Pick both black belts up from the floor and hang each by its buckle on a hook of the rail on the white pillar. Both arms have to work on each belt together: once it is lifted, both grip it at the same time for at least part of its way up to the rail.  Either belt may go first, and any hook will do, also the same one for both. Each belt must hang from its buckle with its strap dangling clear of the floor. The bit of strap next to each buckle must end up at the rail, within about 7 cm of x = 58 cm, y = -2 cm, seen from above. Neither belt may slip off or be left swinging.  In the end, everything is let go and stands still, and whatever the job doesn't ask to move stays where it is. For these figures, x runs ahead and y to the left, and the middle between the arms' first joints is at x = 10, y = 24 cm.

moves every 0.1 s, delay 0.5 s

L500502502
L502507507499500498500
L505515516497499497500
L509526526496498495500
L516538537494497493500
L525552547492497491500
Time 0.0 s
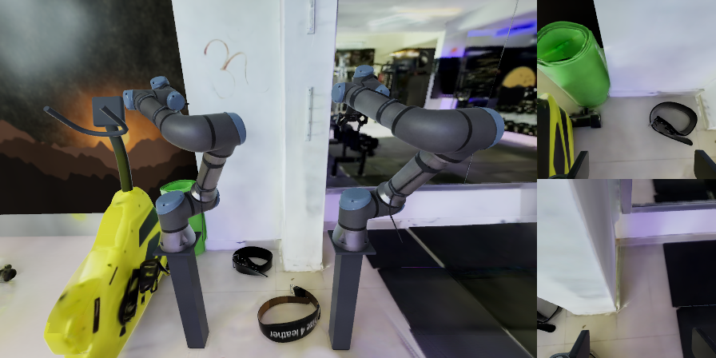C521 R605554552504588548600499494087 L381557559503589546600498496088

L537566555489496490500
L551580560487496490500
L568595560485495490500
L557577546488496493500
L571587541487495494500
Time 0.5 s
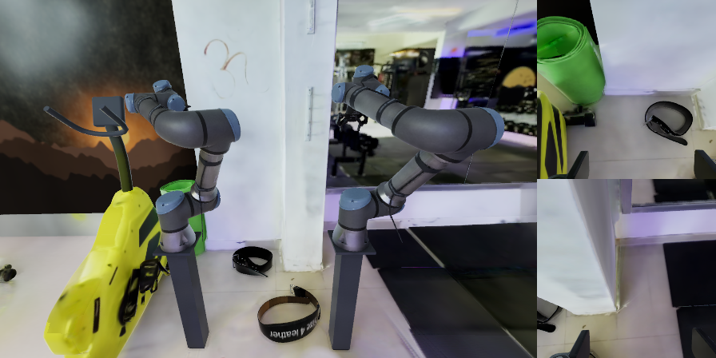C521 R605554552504588548600499494087 L383563565507590543600493498088

L585598534486494495500
L571580525489495497500
L588595518488495498500
L602608507487494499500
L584588502489496500500
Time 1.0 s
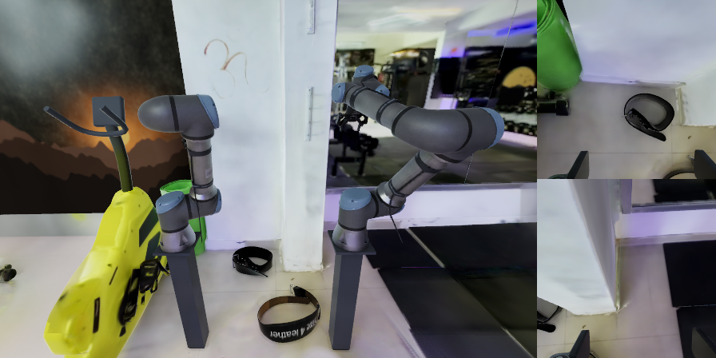C521 R605554552504588548600499494087 L398587582515594532598483504088

L597602489488495501500
L572576488491496501500
L585591475490495502500
L595604460490494504500
L578586464492495503500
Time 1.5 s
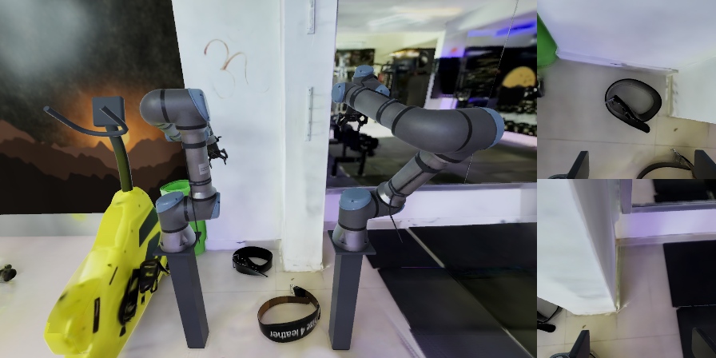C521 R605554552504588548600499494087 L424615590517597520597481512088

L585597448492495505500
L561571459494496504500
L566581444494496505500
L567588432494495506500
L553571442495496505500
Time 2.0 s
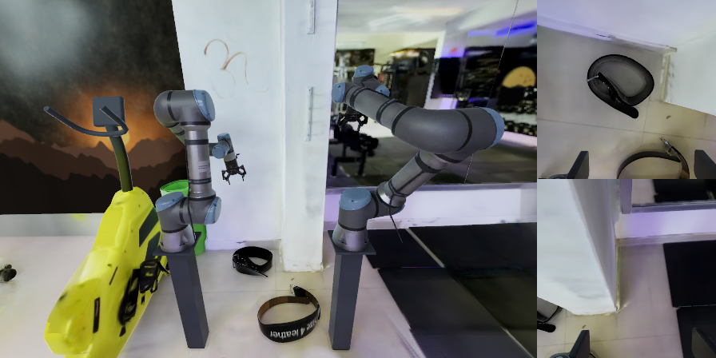C521 R605554552504588548600499494087 L450643584514598510597484519088

L552576432496496506500
L546575427496496506500
L542575423497496507500
L535569425497496506500
L527558434498497506500
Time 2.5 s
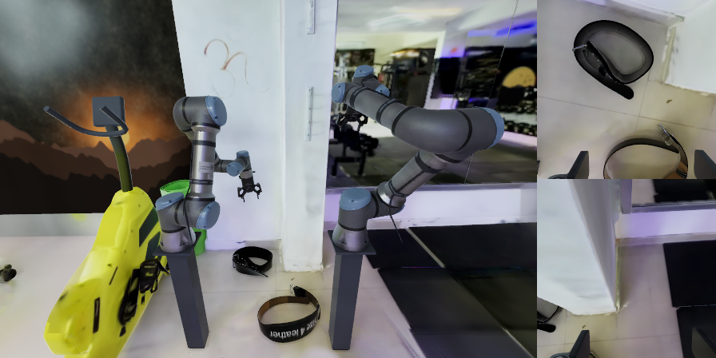C521 R605554552504588548600499494087 L471667569509600504597490524088

L518543450499498504500
L511528467500499503500
L506516481
L502508490
L501504496
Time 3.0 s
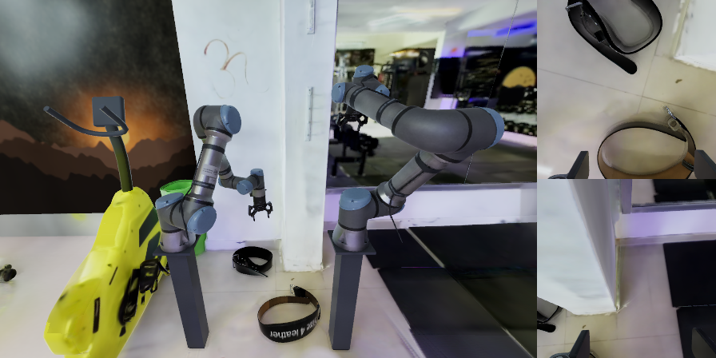C521 R605554552504588548600499494087 L484689548503600500596497528088

L500502498
hold
hold
L503503502500499500500
L511509506500497500500
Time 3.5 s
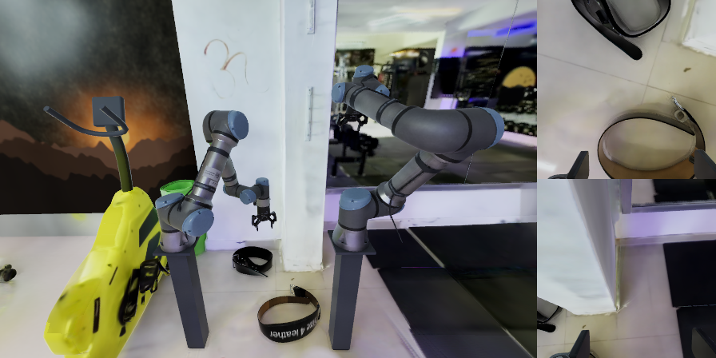C521 R605554552504588548600499494087 L487695540500600500596500529088

L524520513500493500500
L541534520500490500500
L556550525500486500500
L570567526500482500500
L581584525500479500500
L589600519500476500500
L570581512500481500500
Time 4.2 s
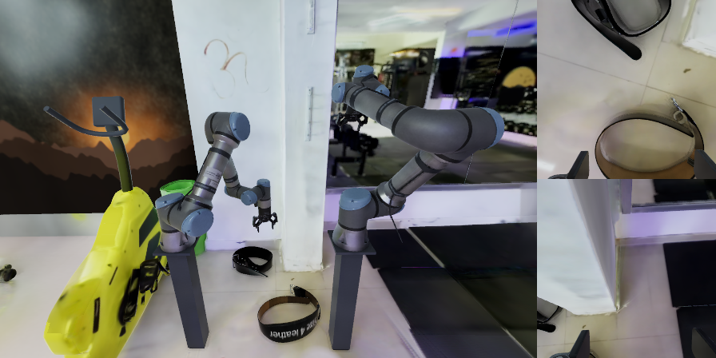C521 R605554552504588548600499494087 L491699541500600500595500532088

L571591505499480500500
L570601496499479500500
L573615488500476500500
L557594487500481500500
L554600479500480500500
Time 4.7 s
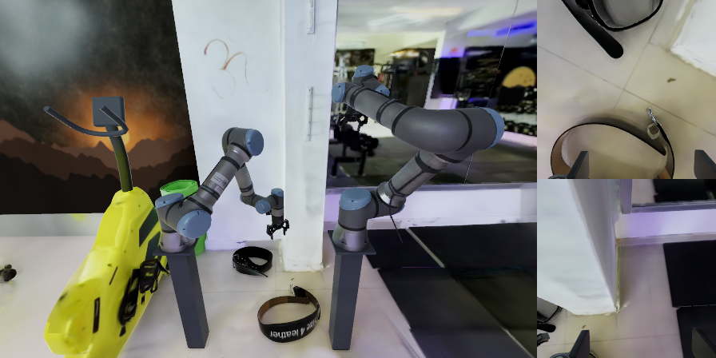C521 R605554552504588548600499494087 L513721549500600500586500551088

L548602472500480500500
L544607466500479500500
L539606461500479500500
L531598461500481500500
L522582464500484500500
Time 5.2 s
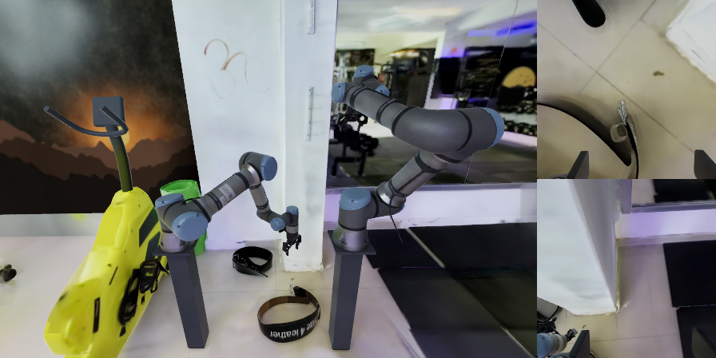C521 R605554552504588548600499494087 L533751548500600500573500568088

L515561472500489500500
L508539482500493500500
L505522489500496500500
L502511495
L501505498
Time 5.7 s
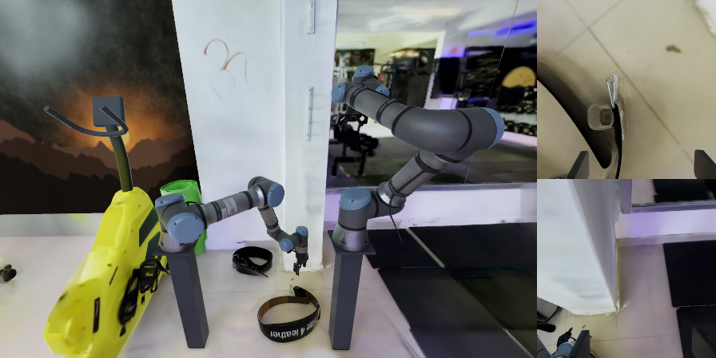C521 R605554552504588548600499494087 L545781537500600500558500582088

hold
hold
hold
hold
hold
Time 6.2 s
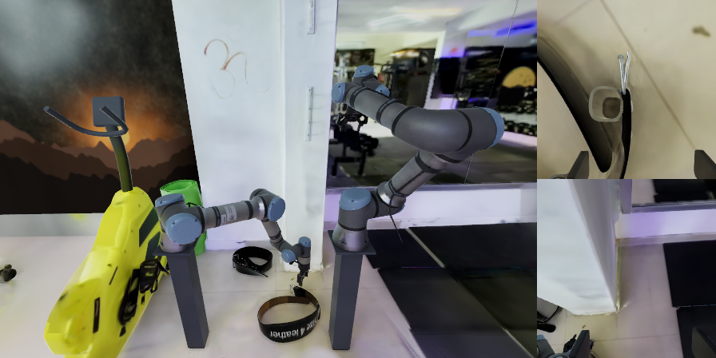C521 R605554552504588548600499494087 L547791533500600500553500585088

L500505498499502500460
L500510495499504500460
L500513493499505500460
L500517492500507500490
L501519490500507500460
L501519491500507499471
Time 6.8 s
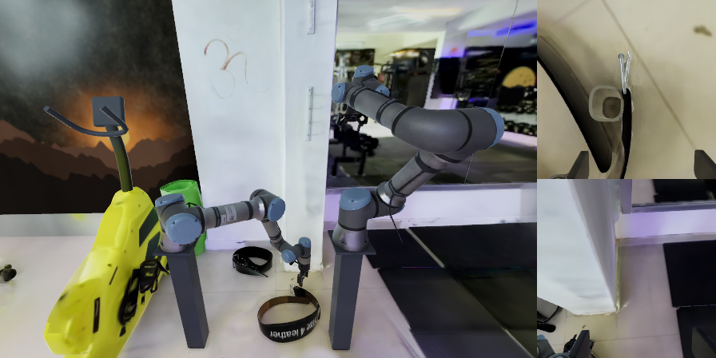C521 R605554552504588548600499494087 L547791533500600500553500585088

L501521493500506499486
L500521494500504500488
L501521496500503500490
L500519497
L500518498
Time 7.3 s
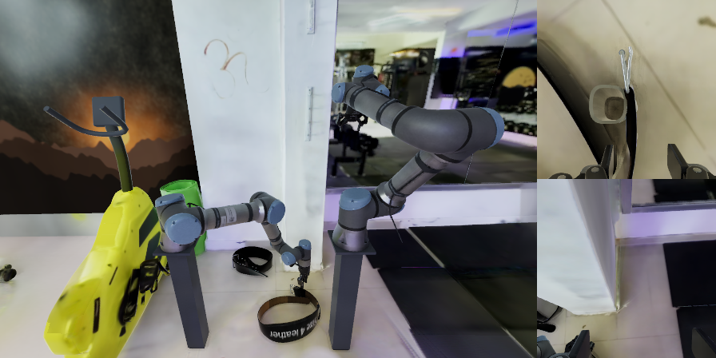C521 R605554552504588548600499494087 L547796530500600500558500581046

L500517499
L500516499
L500515500
L500514500
L500513500
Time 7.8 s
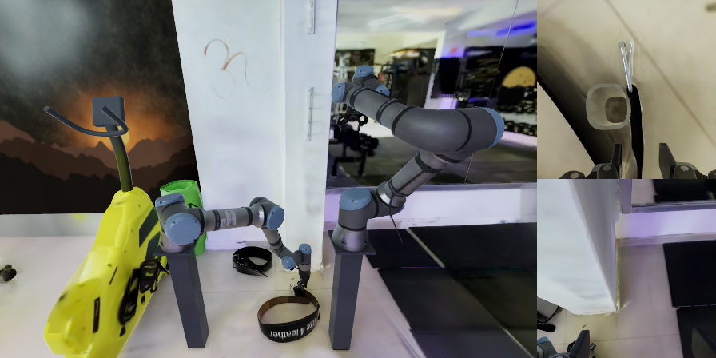C521 R605554552504588548600499494087 L547802529500600500561500580035

L500511500
L500510500
L499509500
L499508500
L499507500
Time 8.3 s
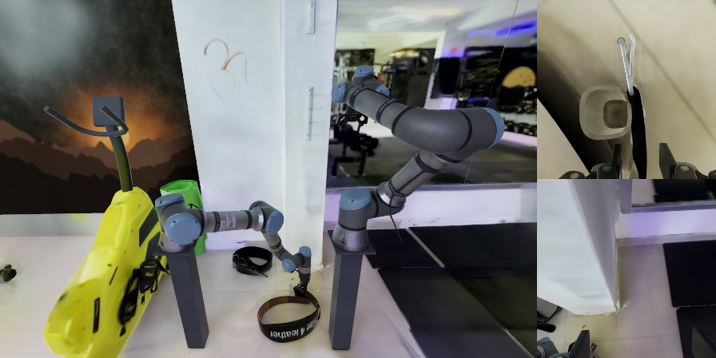C521 R605554552504588548600499494087 L547806529500600500561500579035

L500507500
L500506500
L500506500
L500505500
L500505500
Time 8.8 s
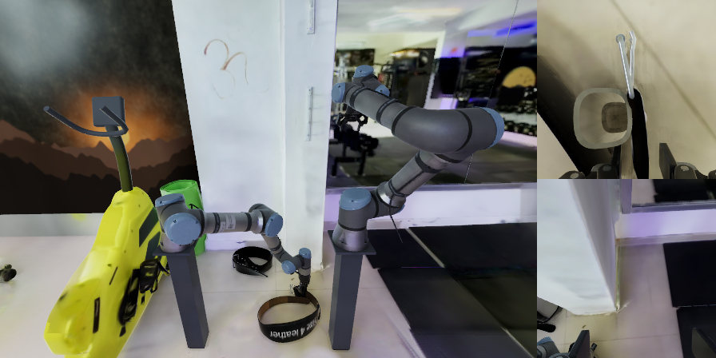C521 R605554552504588548600499494087 L547809529500600500561500579035

L500504500
L500504500
L500504500
L500504500
L500504500
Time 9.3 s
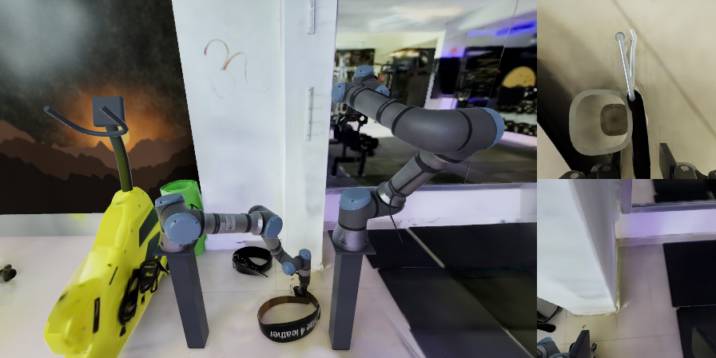C521 R605554552504588548600499494087 L547811529500600500561500579035

L500504500
L500505500
L500505500
L499504500
L499502500
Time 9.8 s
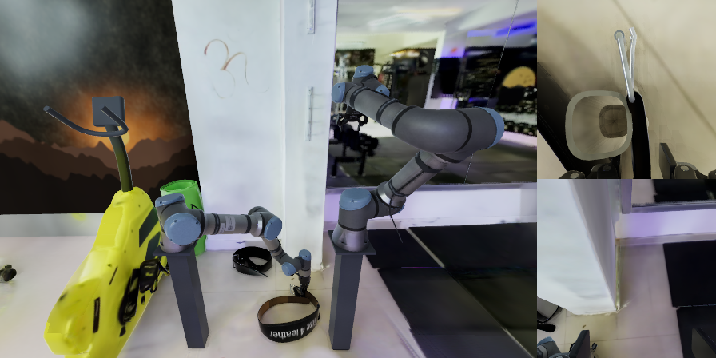C521 R605554552504588548600499494087 L547812529500600500561500579035

L499501500
hold
hold
L500500500500500500465
L500500500500500500465
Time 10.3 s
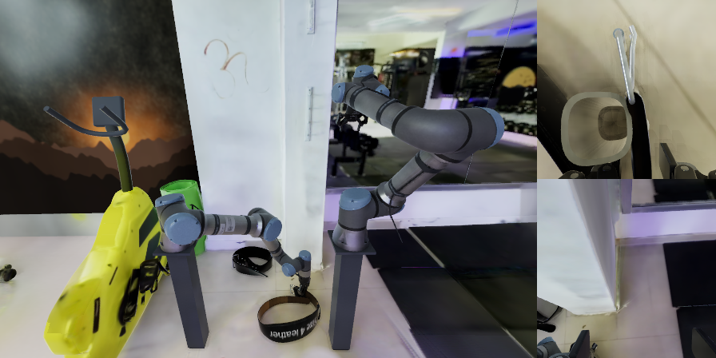C521 R605554552504588548600499494087 L547813529500600500561500579035

L500500500500500500465
hold
L500500500500500500473
L500500500500500500488
L500500500500500500491
L500500500500500500491
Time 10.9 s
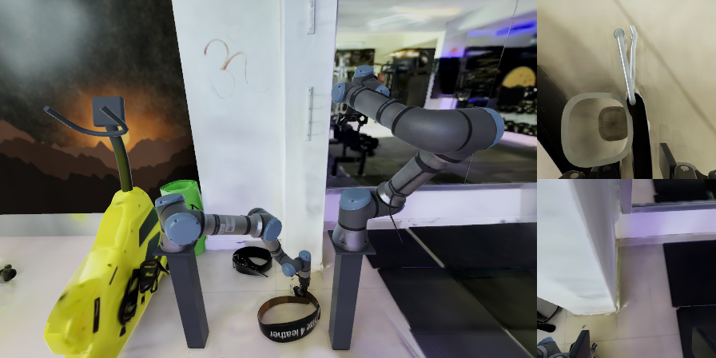C521 R605554552504588548600499494087 L547813529500600500561500579028

L500500500500500500491
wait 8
L497478495507501496491
L495455490514501492491
L492433484521502488491
L491417480526502485491
L492432483521502488490
L490429479522502487490
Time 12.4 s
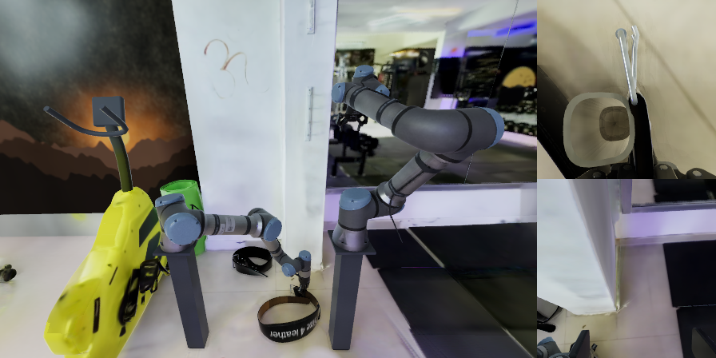C521 R605554552504588548600499494087 L547813529500600500561500579010

L488427476523503487490
L486423471525505485490
L483419467526506484490
L487436474520505487490
L485438472520507486490
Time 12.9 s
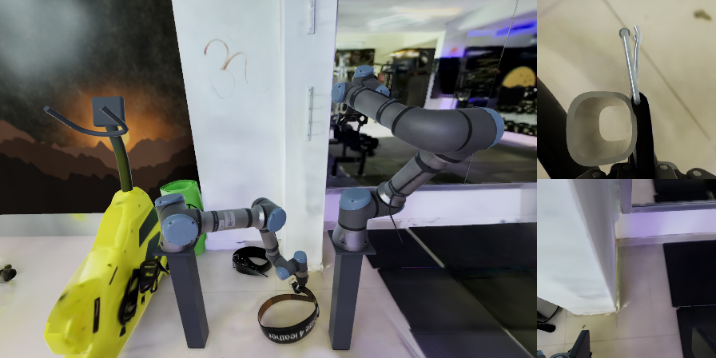C521 R605554552504588548600499494087 L544795524511597521561477576010

L484439470520509486490
L483438467521512484490
L481436465522515483490
L482437466521517482490
L481440467521519482490
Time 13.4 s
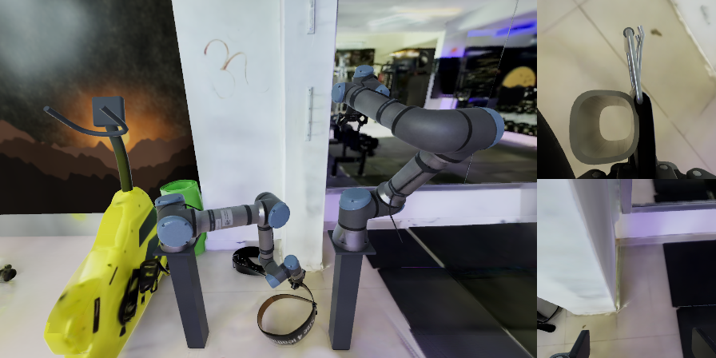C521 R605554552504588548600499494087 L539775515525587542560451564010

L482442471519520482490
L484443474519521481490
L487443480517522481490
L489442484516523480490
L493439492515524480490
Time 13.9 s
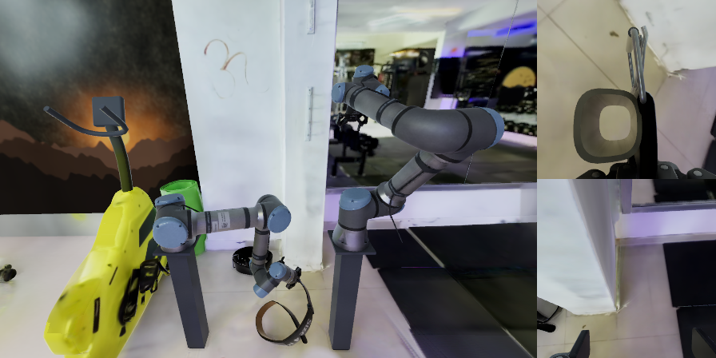C521 R605554552504588548600499494087 L535757505545570555558430542011

L496435497514524480490
L499430504513525480490
L502425510511525479490
L505420516510525479491
L507415520509525479491
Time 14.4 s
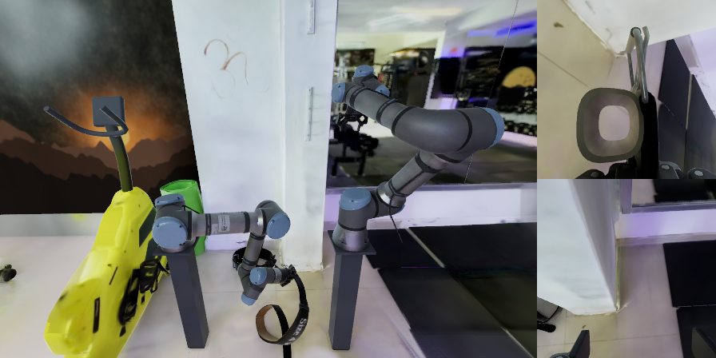C521 R605554552504588548600499494087 L531740499570549552549414516012

L509410522510524481491
L506430517508518486491
L506429517509517488491
L504426515510514490491
L504418514511513491491
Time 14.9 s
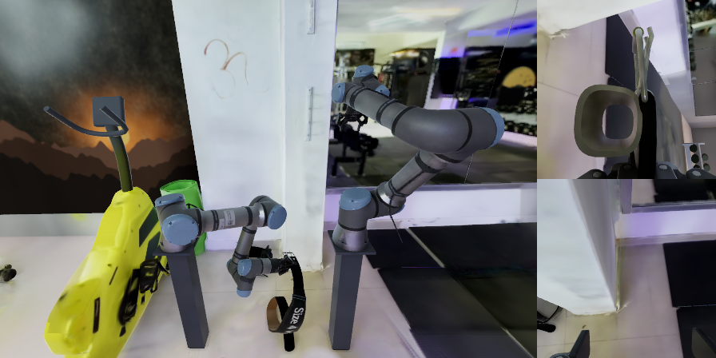C521 R605554552504588548600499494087 L531719501589527536531405495009

L503434511509510493491
L502452507507507495491
L501472504504504497491
L501485502502502498491
L501492501
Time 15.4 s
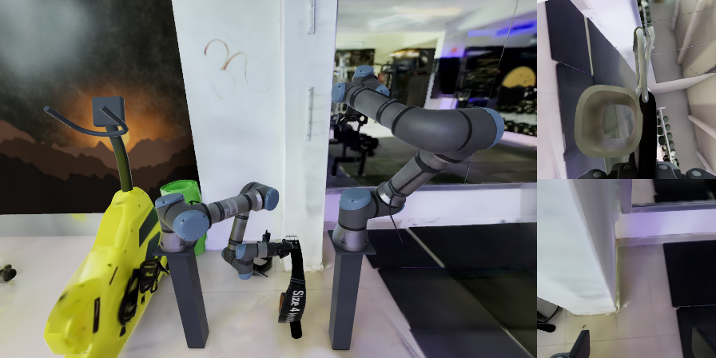C521 R605554552504588548600499494087 L533697507597512520516403481009

L501495501
L500497500
hold
hold
hold
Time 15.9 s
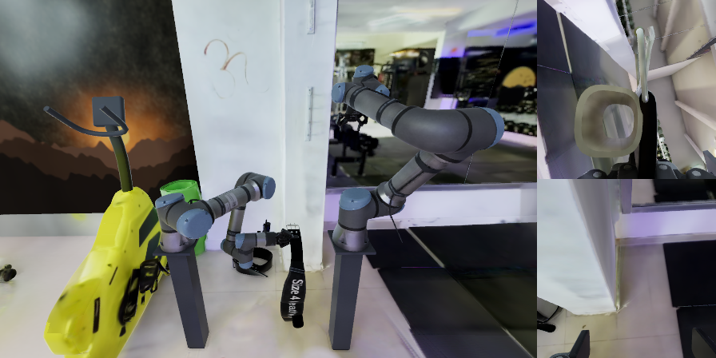C521 R605554552504588548600499494087 L533686509599507515511404475009

hold
hold
L500478501505501500491
L500454503509502500491
L500431503513502500491
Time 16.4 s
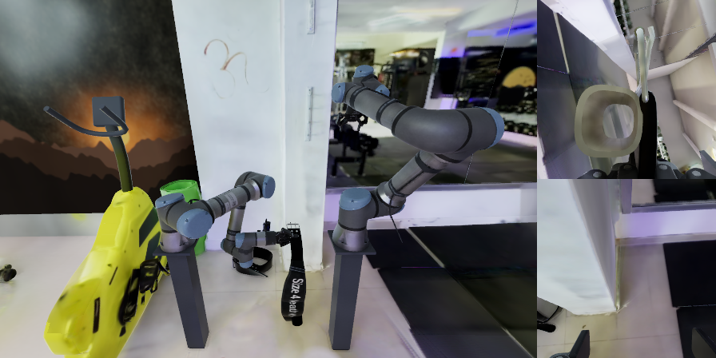C521 R605554552504588548600499494087 L533685509599506515510404475009

L500416504516502500491
L499408503517502500491
L499428502514501500491
L499426502514501500491
L499424502515501501491
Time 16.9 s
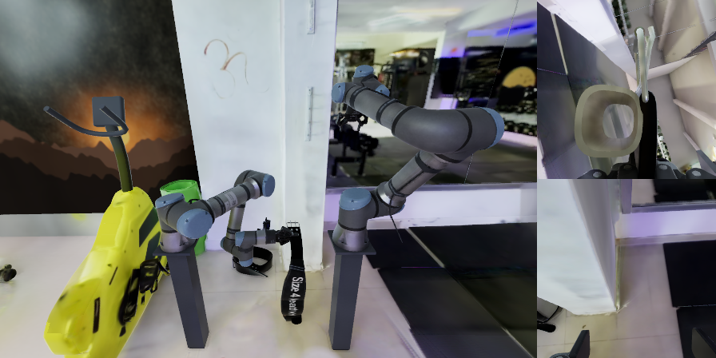C521 R605554552504588548600499494087 L533678509599506514510405471009

L499416502516502501491
L498409502517502501491
L498429501514502501491
L498427501514501500491
L498425501515501500491
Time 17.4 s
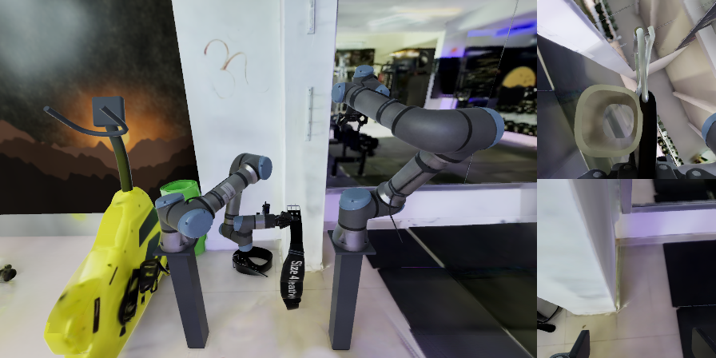C521 R605554552504588548600499494087 L533654510599504514510411456009

L498417502516501500491
L498409502517502501491
L499429501514501501491
L498427501514501501491
L498424501515501501491
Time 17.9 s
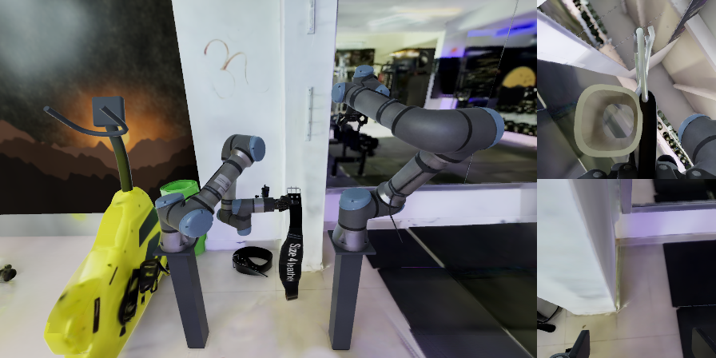C521 R605554552504588548600499494087 L533630511599503513510419442009

L498416502516502500491
L498409502517502500491
L498429502513502500492
L498427502514501501492
L497425505515501501492
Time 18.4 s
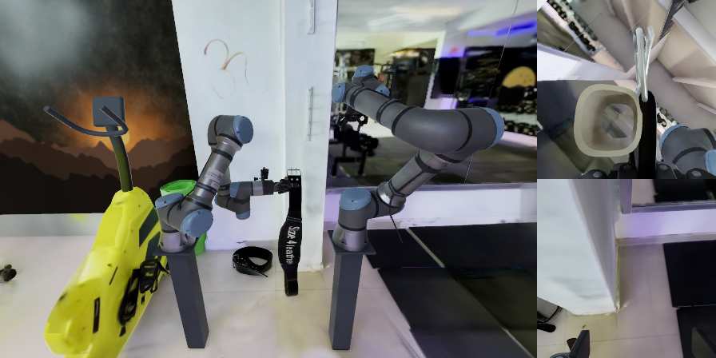C521 R605554552504588548600499494087 L533607511599502512510429430009

L496418508516501501492
L493413514518501501492
L491410519518502501492
L492431516514501500492
L489431522514501500492
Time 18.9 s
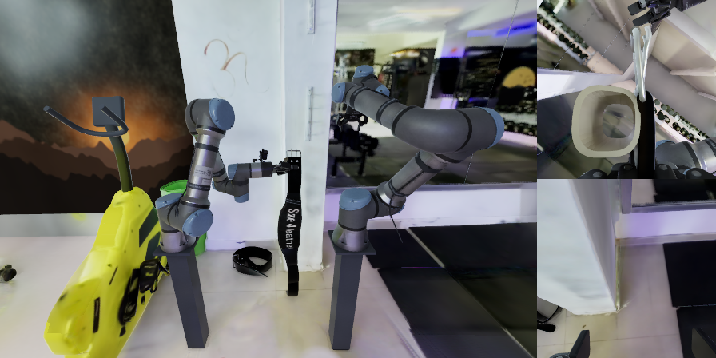C521 R605554552504588548600499494087 L532583512599501510509441420009

L487431527515501501492
L484426535516501501492
L482421541518502501492
L485438533514501501492
L484436534514501501492
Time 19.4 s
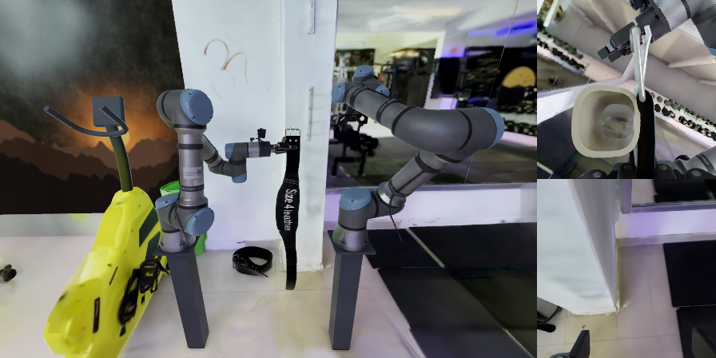C521 R605554552504588548600499494087 L530559517600500509508455411009

L483434536514501501492
L486447528511501501492
L490461520508501500492
L494477512505501500492
L497488506
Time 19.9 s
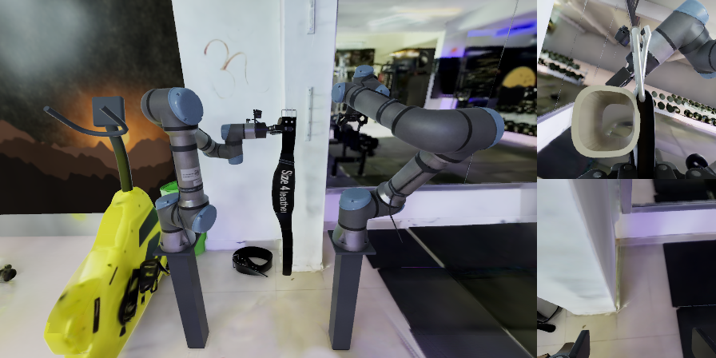C521 R605554552504588548600499494087 L526539527600500508508470405009

L499494503
L499497501
hold
hold
hold
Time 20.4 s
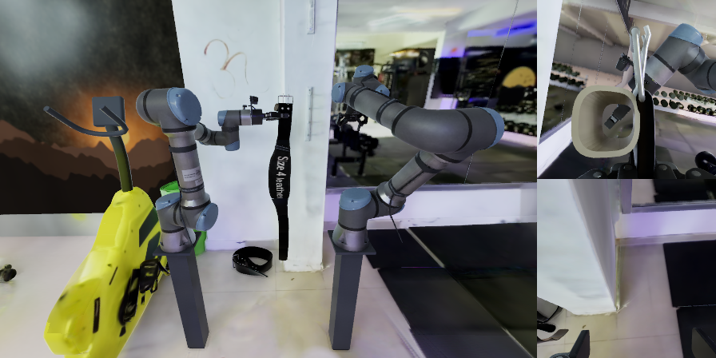C521 R605554552504588548600499494087 L522526534600500507507479403009

hold
R498499499
R493495498502497500500
R486490495504493499500
R477482491506489499500
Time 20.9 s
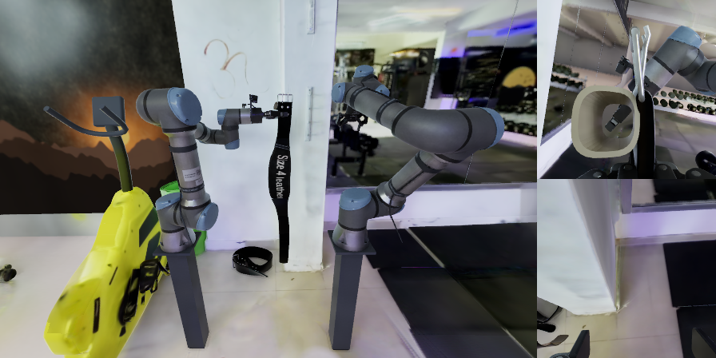C521 R605554552504588548600499494087 L522526534600500507507479402009

R468476486509484498500
R460469481512480499500
R454464475514475499500
R451461469517472500500
R451458463519468501500
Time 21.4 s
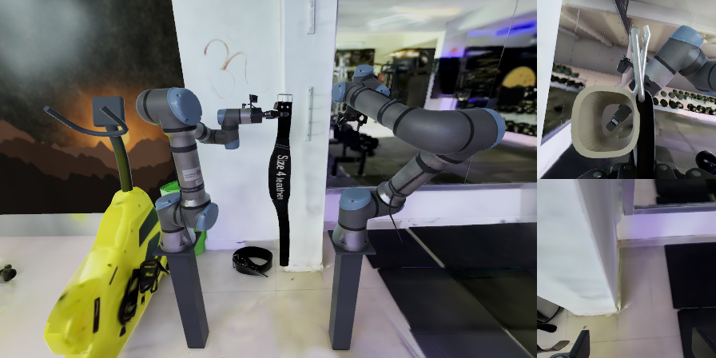C521 R603552552502587549600499497087 L522526534600500507507479402009

R453457458520466503500
R458458454522463504500
R464459452522461507500
R472463453523460509500
R480467456522459512500
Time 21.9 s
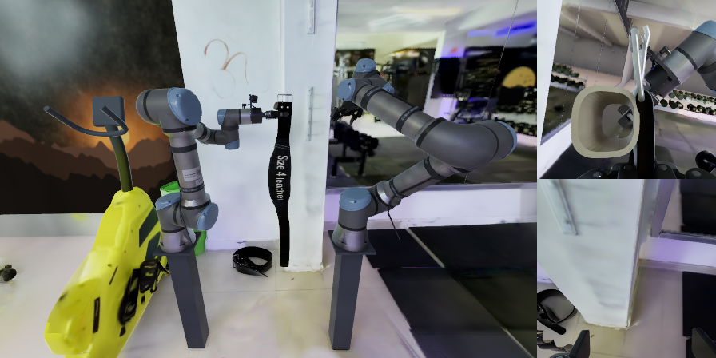C521 R590542545490579560598497521087 L522526534600500507507479402009

R487472462522459514500
R494479469520459516500
R498485479518459518500
R501492488516460520500
R501498498513461521500
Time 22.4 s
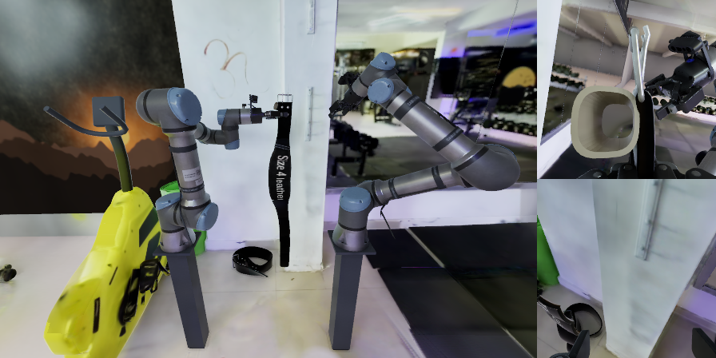C521 R578529530459562567583494556087 L522526534600500507507479402009

R499505508511462522500
R495511516508464522500
R490516522506465521500
R485520527503467520500
R480522529501470519500
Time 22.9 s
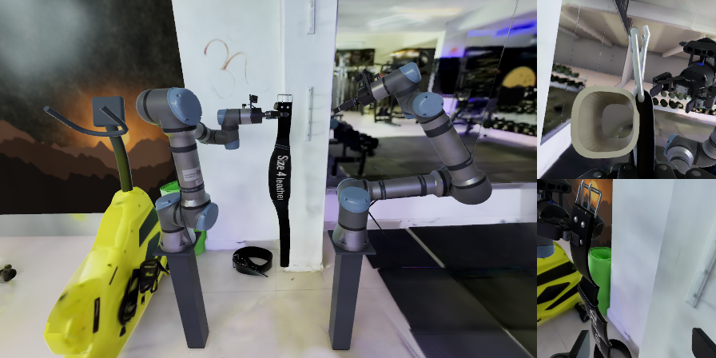C521 R577523522424539552553493584087 L522526534600500507507479402009

R475524529499473517500
R473524528498476515500
R472524525498479513500
R473522521497482511500
R476518517498486509500
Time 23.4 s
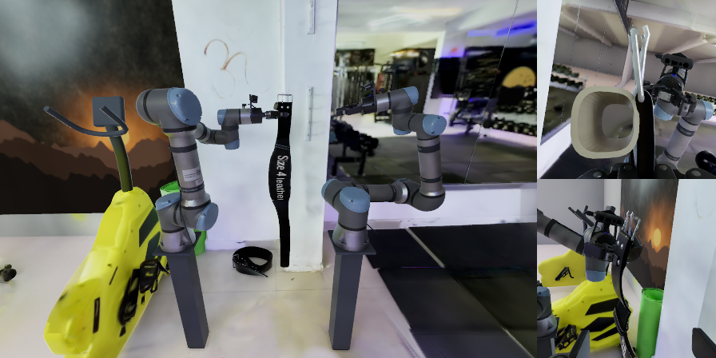C521 R575527527404517521521495598087 L522526534600500507507479402009

R482514512498490506500
R488509508499493504500
R493506504499496502500
R496503502
R498502501
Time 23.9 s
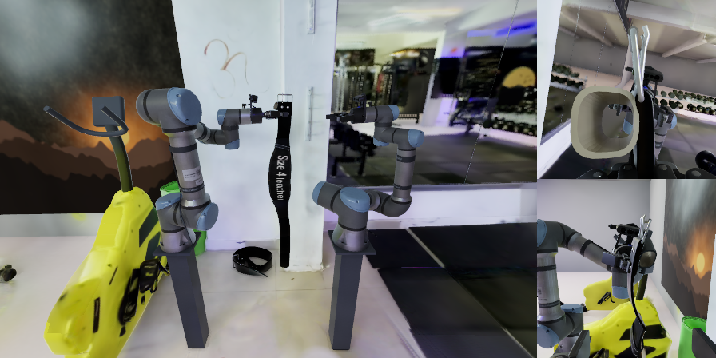C521 R567533535400503498498499600087 L522526534600500507507479402009

hold
hold
hold
hold
hold
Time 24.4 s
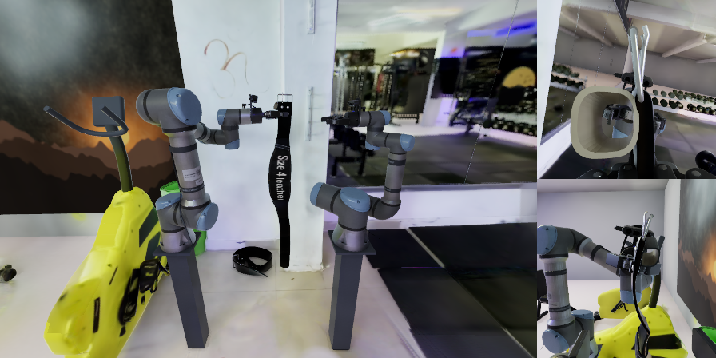C521 R564536537400500493493500600087 L522526534600500507507479402009

hold
R489499502
R461498506
R423498508
R387498504
R365499495
R390499492
R398500484
R422501483
R445501486
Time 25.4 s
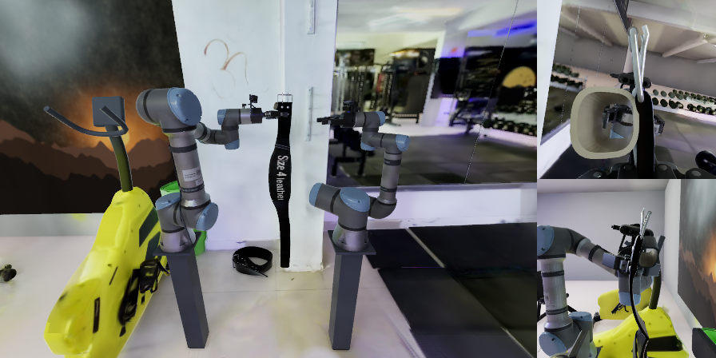C521 R548536538400500492492500600087 L522526534600500507507479402009

R466500490
R481500494
R491499496
R496499498
R498499498
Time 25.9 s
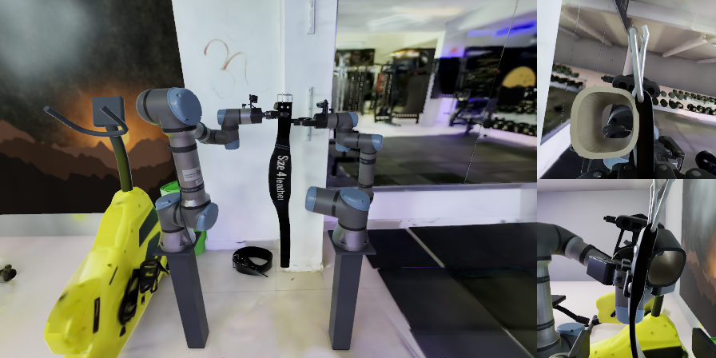C521 R521536535400500492492500600087 L522526534600500507507479402009

hold
hold
hold
hold
R501500501500500500460
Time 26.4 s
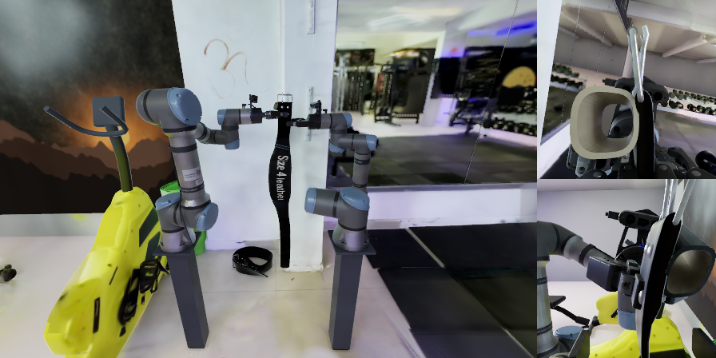C521 R516536533400500492492500600087 L522526534600500507507479402009

R501500501500500500460
R501500501500500500460
hold
R500500501500500500460
R500501500500500500460
R500501500500500500460
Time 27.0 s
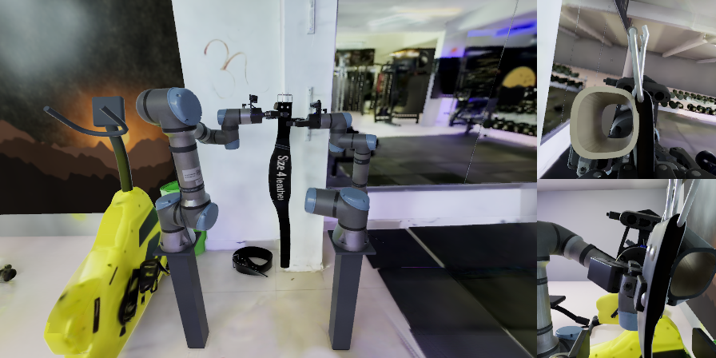C521 R516536533400500492492500600087 L522526534600500507507479402009

R500501500500500500460
R500500500500500500460
R500500500500500500469
R500500499500500500485
R500500498500500500491 L500500502
